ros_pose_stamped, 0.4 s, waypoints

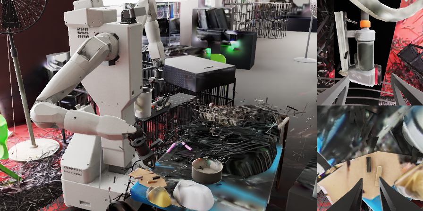R 391 -406 578, 31 27 -91, 67 -74 1, 26. L 49 569 645, -3 -15 -99, -99 17 1, 66. Camera 889 -1653 1381, -33 88 -34, 94 35 0
right_pose: {position: {x: 0.3910, y: -0.4057, z: 0.5780}, orientation: {x: -0.912, y: -0.354, z: -0.196, w: 0.071}}
right_gripper: {position: 0.0259}
left_pose: {position: {x: 0.0495, y: 0.5687, z: 0.6449}, orientation: {x: 0.642, y: -0.762, z: 0.047, w: 0.062}}
left_gripper: {position: 0.0657}

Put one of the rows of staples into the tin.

right_pose: {position: {x: 0.3877, y: -0.4026, z: 0.5760}, orientation: {x: -0.912, y: -0.355, z: -0.193, w: 0.075}}
left_pose: {position: {x: 0.0502, y: 0.5669, z: 0.6589}, orientation: {x: 0.643, y: -0.762, z: 0.052, w: 0.064}}
